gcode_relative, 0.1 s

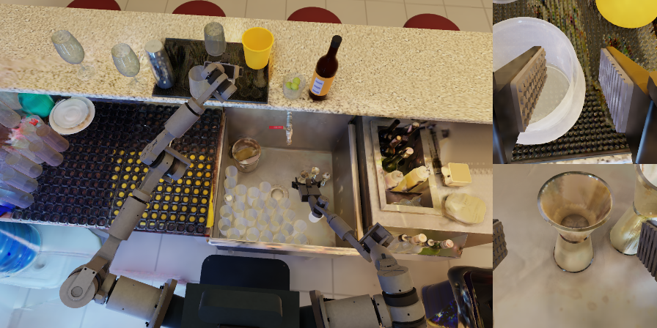R 606 -284 78, 75 6 -66, 8 -100 0, 80. L 761 102 729, 66 -8 -75, -11 -99 1, 35. Camera 20 -3 1602, 39 2 -92, 7 -100 1

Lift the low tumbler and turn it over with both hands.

T1 G91 G1 X0.0 Y0.0 Z0.0 A0.0 B0.0 C0.0 S80.6
T2 G91 G1 X0.3 Y-0.2 Z-1.1 A0.0 B0.0 C0.0 S35.6
